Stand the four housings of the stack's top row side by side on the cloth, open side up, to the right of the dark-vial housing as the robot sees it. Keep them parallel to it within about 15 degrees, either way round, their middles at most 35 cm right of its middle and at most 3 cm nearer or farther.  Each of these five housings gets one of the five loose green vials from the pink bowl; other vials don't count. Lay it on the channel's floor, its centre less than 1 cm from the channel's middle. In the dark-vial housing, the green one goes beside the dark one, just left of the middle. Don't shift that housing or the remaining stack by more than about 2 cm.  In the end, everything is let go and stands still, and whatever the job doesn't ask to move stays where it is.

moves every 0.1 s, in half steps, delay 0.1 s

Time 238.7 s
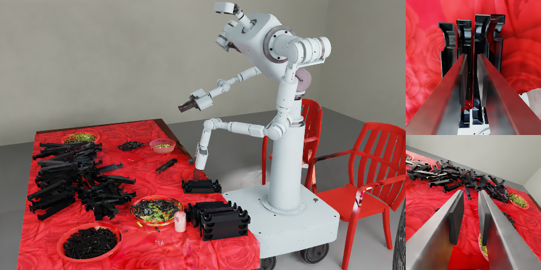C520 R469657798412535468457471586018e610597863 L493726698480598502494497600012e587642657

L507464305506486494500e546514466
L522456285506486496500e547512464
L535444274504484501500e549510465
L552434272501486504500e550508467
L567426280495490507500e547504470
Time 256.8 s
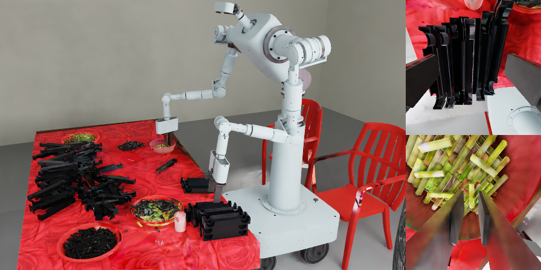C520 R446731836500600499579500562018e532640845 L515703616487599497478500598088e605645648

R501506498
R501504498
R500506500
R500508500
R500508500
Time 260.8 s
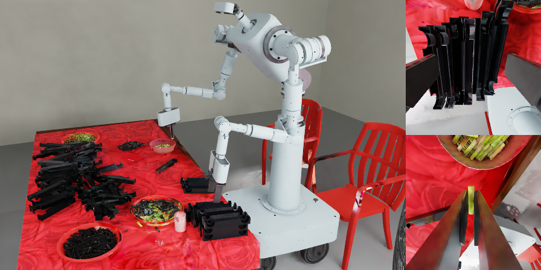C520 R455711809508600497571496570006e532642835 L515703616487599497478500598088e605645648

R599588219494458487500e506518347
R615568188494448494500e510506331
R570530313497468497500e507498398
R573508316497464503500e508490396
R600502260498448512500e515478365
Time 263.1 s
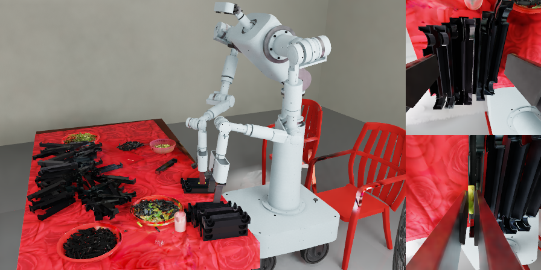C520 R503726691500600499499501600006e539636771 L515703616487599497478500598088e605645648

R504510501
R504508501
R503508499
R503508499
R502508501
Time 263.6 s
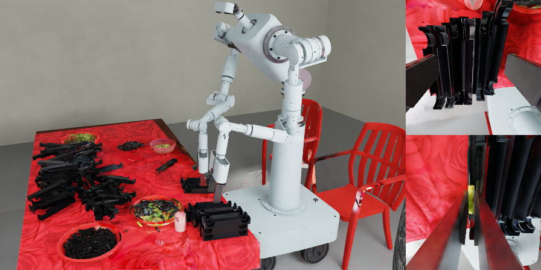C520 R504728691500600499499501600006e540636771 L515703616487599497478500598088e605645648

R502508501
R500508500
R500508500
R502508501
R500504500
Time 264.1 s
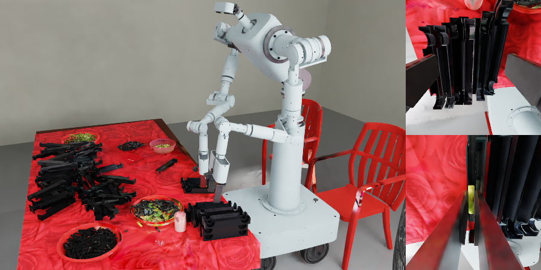C520 R504730692500600500499500600006e540636771 L515703616487599497478500598088e605645648

R500504500
R500506500e508498495
R500504500499502502514
R501500498500502500510
hold
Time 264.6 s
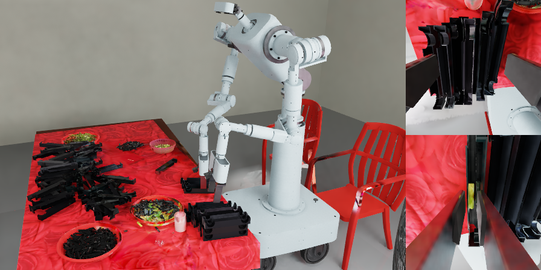C520 R504731692499600499500500600016e540636770 L515703616487599497478500598088e605645648

hold
hold
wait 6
R494494506500504500500e499502504
R474470525503516499500e493506512
R451440546504532495500e488510521
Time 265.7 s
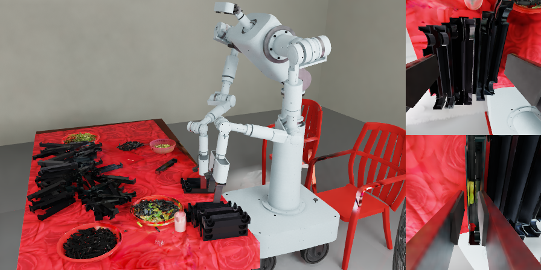C520 R503730693500600500503500600017e540636771 L515703616487599497478500598088e605645648

R432416569503544492500e480512531
R425400590505550493500e478516539
R427390603505552493500e475514540
R438390607505552493500e477514541
R453402602504546495500e478512539
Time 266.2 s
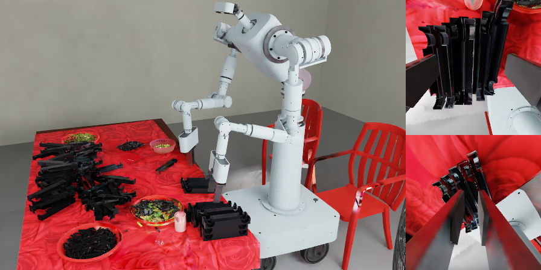C520 R487705715508600503544494590017e535639778 L515703616487599497478500598088e605645648

R468424582503534499500e484508533
R483454553502520501500e491506520
R493482521500508500500e497502508
R499496504
hold
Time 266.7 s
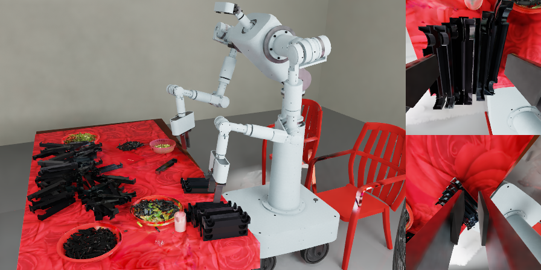C520 R481691729510599503562491578017e532641785 L515703616487599497478500598088e605645648

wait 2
R490512511503506499500e495502507
R463540550505526498500e486506527
R429572602506550496500e477512558
R401596656508572496500e469514587
R385606705511590500500e466512607
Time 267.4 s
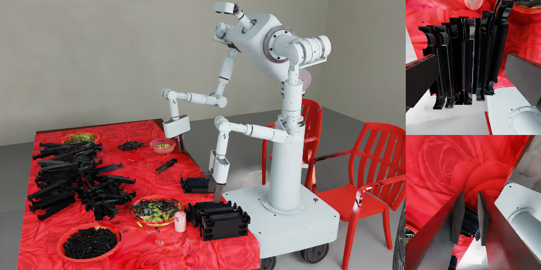C520 R470701744513599502581488558017e528642793 L515703616487599497478500598088e605645648

R378600745512600502500e463506621
R379582771511604506500e462498629
R385558782511604510500e465488628
R400532772508598513500e470482619
R417510740505584515500e478478603
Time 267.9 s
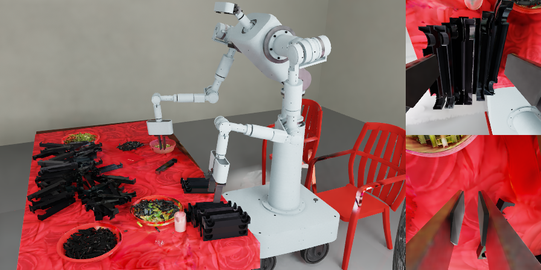C520 R439723809508600499595492468017e519642822 L515703616487599497478500598088e605645648

R443496688504564512500e484480579
R467492614503536510500e493486549
R490496545501514504500e500494519
R499500508
hold
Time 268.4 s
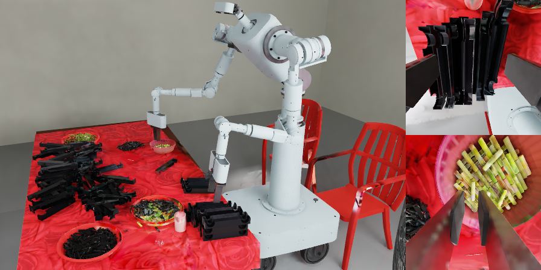C520 R428722842499600500575501434017e516639838 L515703616487599497478500598088e605645648

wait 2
R500510500
R500518500
R503512499
R501510498
R501514498
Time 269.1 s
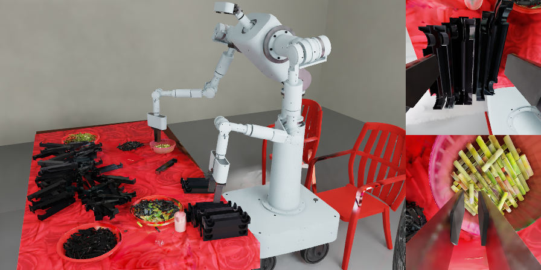C520 R429725842499600500575500433017e516639837 L515703616487599497478500598088e605645648

R503514499
R500512500
R500512500503500499500
R501512498
R499508497
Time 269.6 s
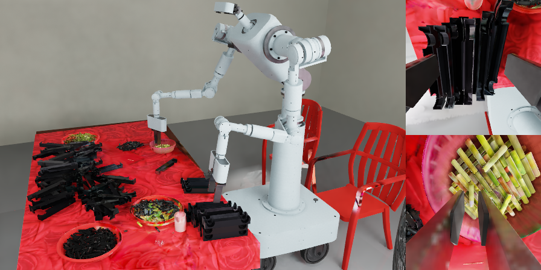C520 R429728842500600500574500433017e516639837 L515703616487599497478500598088e605645648

R500508500
R500508500
R500508500
R500508500
R500508500
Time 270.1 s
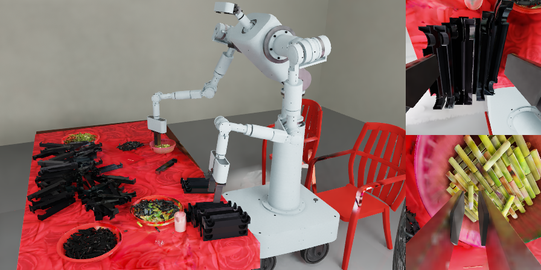C520 R429731842500600500574501433017e515639836 L515703616487599497478500598088e605645648

R500508500
R500508500
R500508500
R500508500e499498508
R501508498e498498510
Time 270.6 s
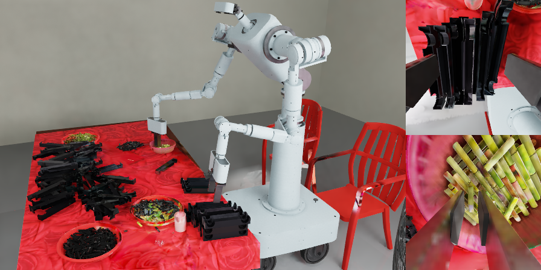C520 R429733842500600500574500433017e515639836 L515703616487599497478500598088e605645648

R500504500
R500504500
R500506500
R499504502500500500495
R500502500500500500495
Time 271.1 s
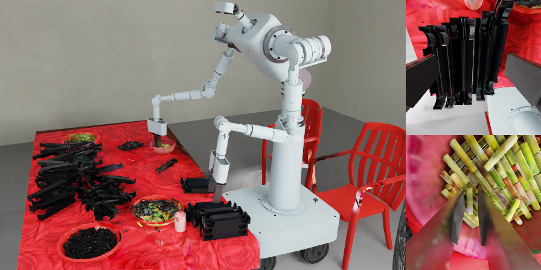C520 R429734842500600501574501433016e515638837 L515703616487599497478500598088e605645648

R500500500500500500495
R500500500500500500495
R500500500500500500495
R500500500500500500495
R500500500500500500495
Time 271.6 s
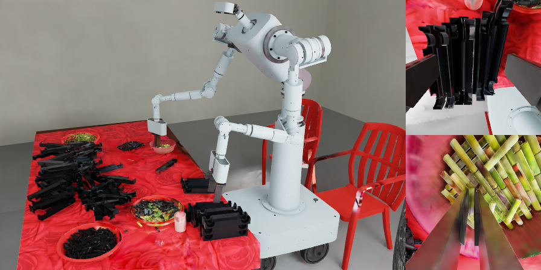C520 R429735842500600501574501433007e514638837 L515703616487599497478500598088e605645648

R500500500500500500495
R500500500500500500495
R500500500500500500507
hold
hold
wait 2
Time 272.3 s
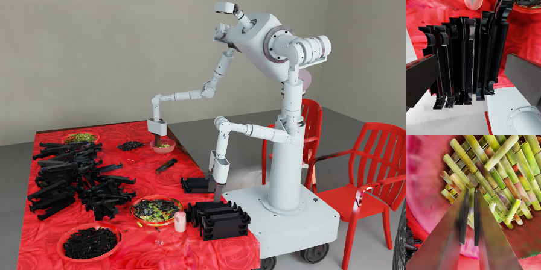C520 R429735842500600501574501433007e515638837 L515703616487599497478500598088e605645648

R502486490500496500500e503500499
R503448467499486497500e508504496
R510408442499476496500e509504493
R519390430499472496500e513506492
R526398435499474496500e513506492
R522432457501482498500e511504493
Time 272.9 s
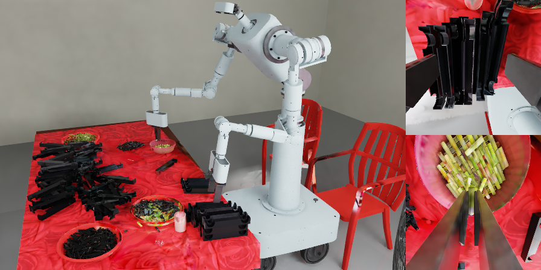C520 R432715830504600500584497447007e516639836 L515703616487599497478500598088e605645648

R509474482500494500500e507502498
R501496496
hold
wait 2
R505506487500494500500e504502495
R517522453499480497500e509506480
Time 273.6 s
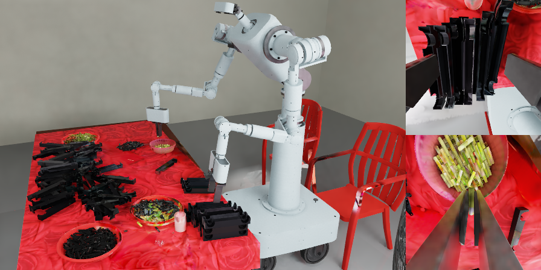C520 R434709825504600500588497452007e517640834 L515703616487599497478500598088e605645648

R536542407498462493500e513512458
R557558361497444490500e518516438
R573564322495428490500e523516423
R591562295493416491500e528514410
R604552278492408493500e533512402
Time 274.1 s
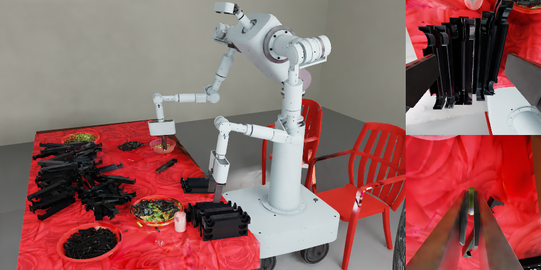C520 R448722793510599502599490499007e522643820 L515703616487599497478500598088e605645648

R618540268491400495500e535506398
R625522266490398498500e537500397
R628506276489398500500e539494399
R624492292488402504500e537488405
R614480314489408507500e537486416
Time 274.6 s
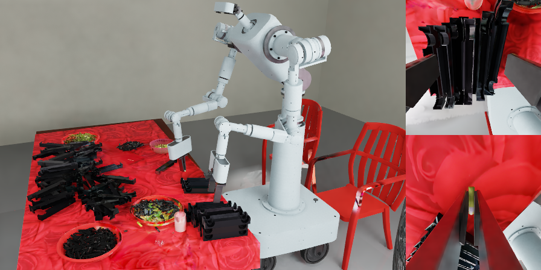C520 R479730734509600503559492580007e531643795 L515703616487599497478500598088e605645648

R604474342490420509500e533484427
R585472371492434510500e527484442
R565476409495450509500e519486458
R537484445496472505500e511492474
R514494479499490502500e504496489
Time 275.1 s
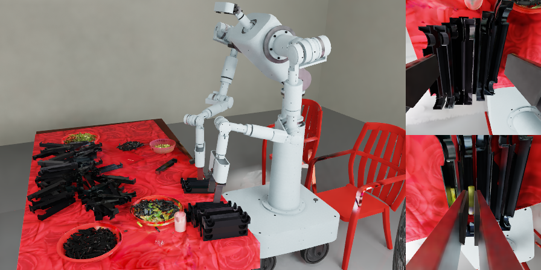C520 R501724700500600500502500600006e538640780 L515703616487599497478500598088e605645648

hold
hold
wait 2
R500506500
R501512498
R503514499
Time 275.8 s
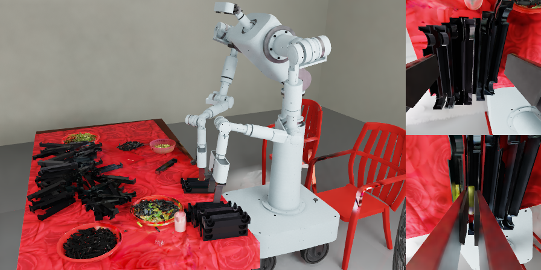C520 R502724699500600500500500600006e539640778 L515703616487599497478500598088e605645648

R502508501
R500508500
R500510500
R502510501e511498493
R501508498e513496492
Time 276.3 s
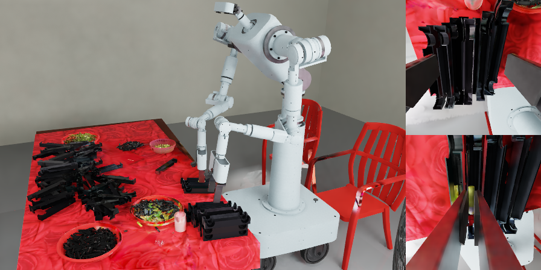C520 R502727699499600500499500600006e539639778 L515703616487599497478500598088e605645648

R503508499
R502504501
R502504501
R500508500
R500508500
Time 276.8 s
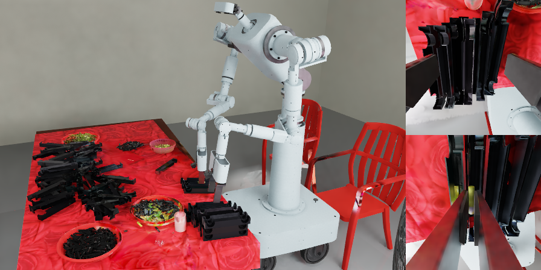C520 R502728699499600500499500600006e540639777 L515703616487599497478500598088e605645648

R500508500
R500508500
R500506500
R500506500
R500508500
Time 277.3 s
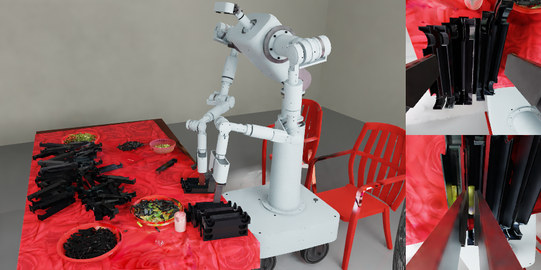C520 R502731699500600500499500600006e540639777 L515703616487599497478500598088e605645648

R500504500500500500514
R500500500500500500510
hold
hold
hold
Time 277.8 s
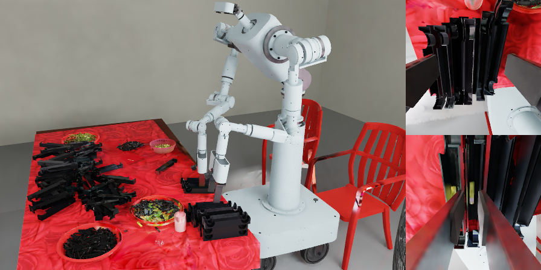C520 R502731699500600500499500600017e540639777 L515703616487599497478500598088e605645648

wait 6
R495492507e499502504
R482470525501502496500e495506515
R465442549502502490500e489508526
R451418572502502490500e485512535
R446400591502504490500e486514546
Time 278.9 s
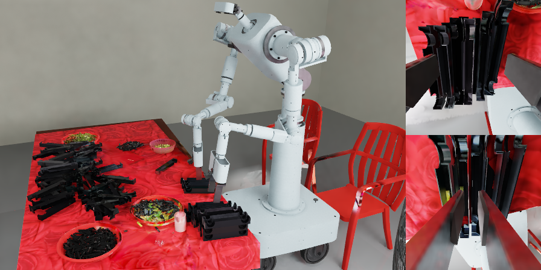C520 R497722706504600501500499600017e538640781 L515703616487599497478500598088e605645648

R449390605500502489500e484514550
R459392608498500493500e486512550
R470404602499500496500e487510547
R482424585e489508536
R490454552499500497500e494504523
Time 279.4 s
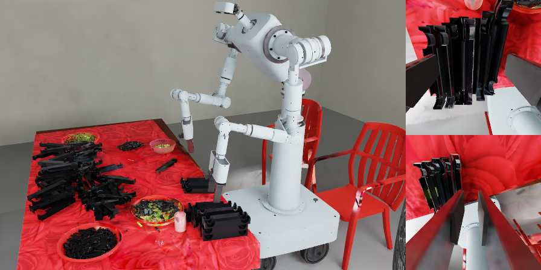C520 R487695732512599501500499600017e534643792 L515703616487599497478500598088e605645648

R497484520e497502508
R497498503
hold
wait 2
R494508511e499502508
R477532541501498498500e498504529
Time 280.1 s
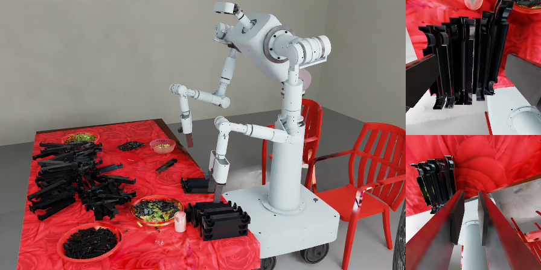C520 R486691737513599501500499600017e534644796 L515703616487599497478500598088e605645648

R455564584499496496500e495508556
R437586628498494495500e494508583
R423598672497496497500e492506604
R413598707496498499500e491500618
R409586735497498503500e491492624
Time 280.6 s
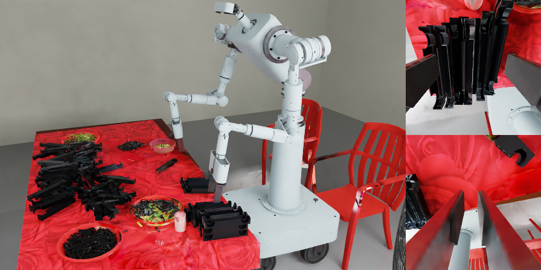C520 R471711767515599498494503600017e532645813 L515703616487599497478500598088e605645648

R410566750499498508500e492484627
R415542754502498513500e494476623
R421520742503500516500e496472611
R435502710505500517500e496470592
R452490663504498512500e498474570
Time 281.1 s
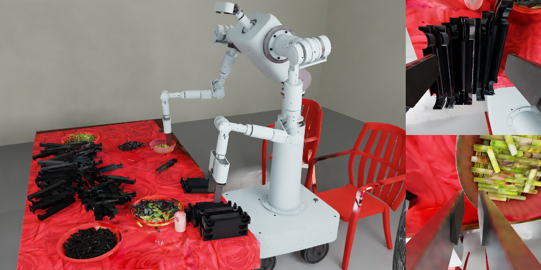C520 R448723829504600498491502600017e531640843 L515703616487599497478500598088e605645648

R473490599504498508500e498484542
R490496539e500494517
R500500506
hold
hold
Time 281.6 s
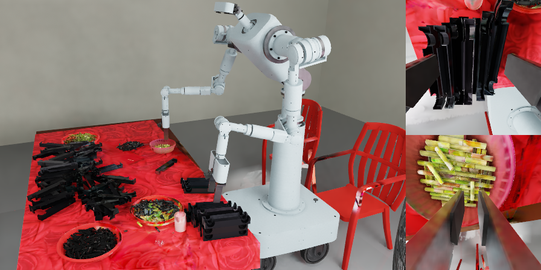C520 R443722847499600500490500599017e530637851 L515703616487599497478500598088e605645648

hold
R499510502500502500505
R499520502500502500505
R500514500
R500512500
R498514499
R500514500
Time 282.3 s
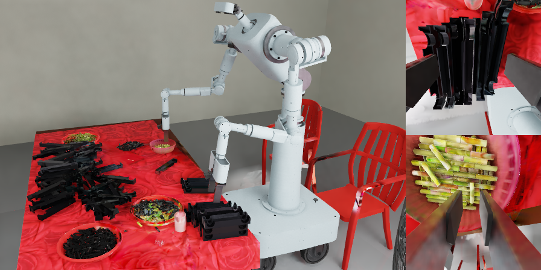C520 R443725847499600500491500600022e530637851 L515703616487599497478500598088e605645648

R500512500
R500514500
R498514499
R498508499
R500508500
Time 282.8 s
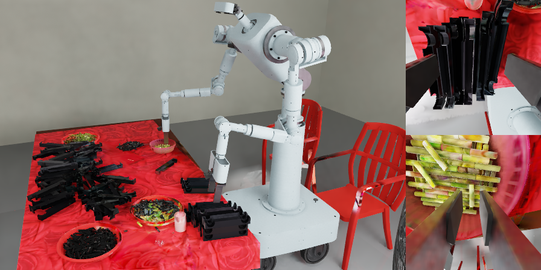C520 R442729847499600500491500600022e530638850 L515703616487599497478500598088e605645648

R500510500
R500510500
R500508500
R500508500
R500504500
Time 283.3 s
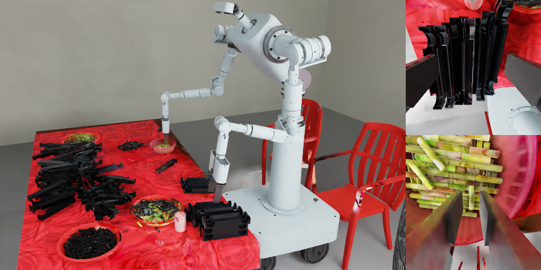C520 R442731847499600500491500600022e529638849 L515703616487599497478500598088e605645648

R501504498
R500508500
R500508500
R500508500
R500508500
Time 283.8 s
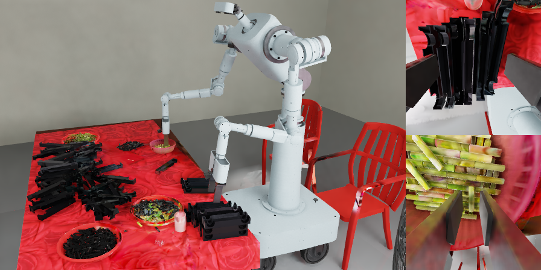C520 R443733847499600500491500600022e529638849 L515703616487599497478500598088e605645648

R500506500
R500506500
R498508499
R500504500498500499495
R500500500498500499495
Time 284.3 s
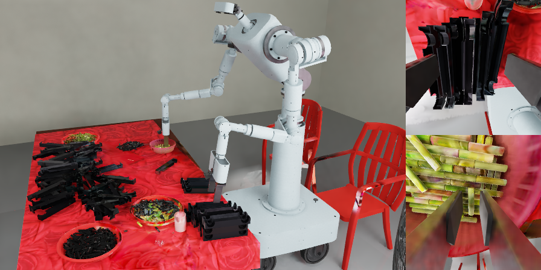C520 R443735847499600500491500600020e529638848 L515703616487599497478500598088e605645648

R500500500500500500495
R500500500500500500495
R500500500500500500495
R500500500500500500495
R499500497500500500495
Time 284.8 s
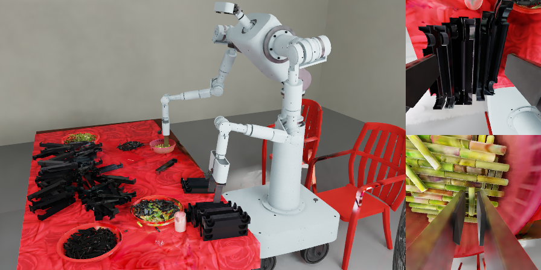C520 R443735847500600499490501600013e529638848 L515703616487599497478500598088e605645648

R500500500500500500495
R500500500500500500495
R500500500500500500495
R500500500500500500495
R500500500500500500495
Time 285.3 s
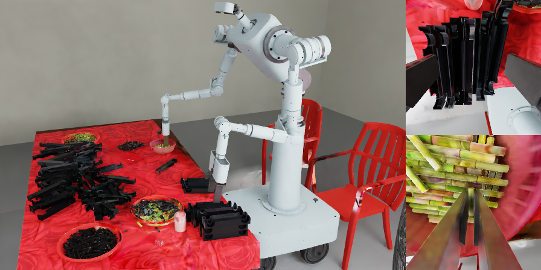C520 R442735847500600499490501600006e528638848 L515703616487599497478500598088e605645648

R500500500500500500495
R500500500500500500507
hold
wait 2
R500486489e500500500
R504448465499502497500e503500499
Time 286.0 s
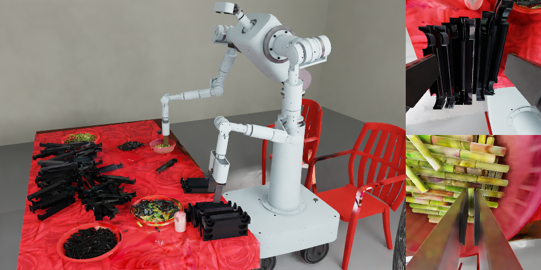C520 R443734846500600499490501600006e529638848 L515703616487599497478500598088e605645648

R511408440498502495500e504502499
R521390431499502496500e507502498
R526398439501502496500e509502499
R521434461e504500499
R508474484e502500501
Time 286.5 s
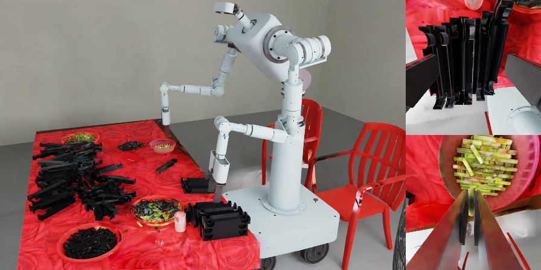C520 R447711832503600499493501600006e530638848 L515703616487599497478500598088e605645648

R501496496
hold
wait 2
R507506488499500497500e500502494
R520526452499502496500e503510475
R536552400499506491500e505518451
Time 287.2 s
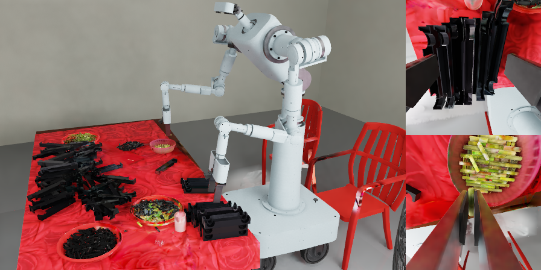C520 R449711829505600499493502600006e531639846 L515703616487599497478500598088e605645648

R556568352500506489500e508524426
R571572315500506489500e511526406
R586566285502504490500e513524392
R595554266503502492500e513518381
R598536257503500497500e515510376
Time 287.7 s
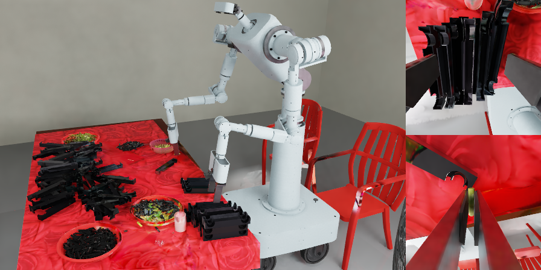C520 R467728784514599499500501600006e533644825 L515703616487599497478500598088e605645648

R600516258503498503500e515502376
R597496267501496509500e519494382
R589480288500496513500e518488392
R577470315496496516500e517484406
R564466351496496516500e515484423
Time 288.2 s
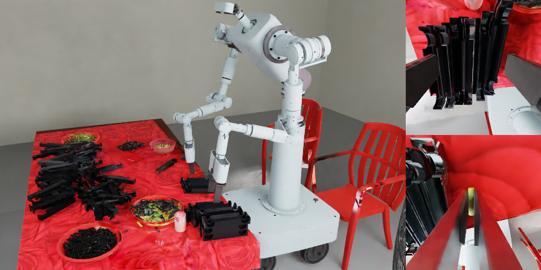C520 R491729726507600501500499600006e537644796 L515703616487599497478500598088e605645648

R548470392498496512500e510486442
R528482436497498508500e506490466
R509492476e502496488
R501498496
hold
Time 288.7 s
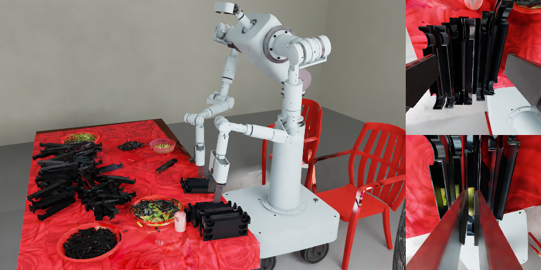C520 R500724706500600499499501600006e540642784 L515703616487599497478500598088e605645648

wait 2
R500506500
R501510498
R502512501
R500508500
R500506500
